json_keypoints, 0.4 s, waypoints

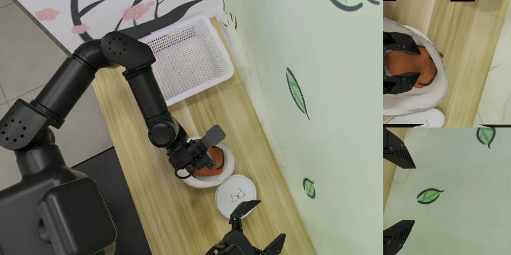R 485 -230 267, 95 16 -27, 17 -99 0, 108. L 399 15 61, 22 -4 -97, 16 -98 8, 42. Camera 316 -38 1243, 7 14 -99, 90 -44 0
{"right": {"points": [370.7, -249.6, 299.4, 474.0, -167.4, 266.7, 495.1, -293.4, 266.4]}, "left": {"points": [372.4, 20.0, 178.3, 403.9, -15.7, 63.8, 393.7, 45.7, 58.9]}}

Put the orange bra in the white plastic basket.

{"left": {"points": [375.6, 19.5, 164.0, 406.5, -15.4, 49.3, 396.8, 44.4, 44.6]}}
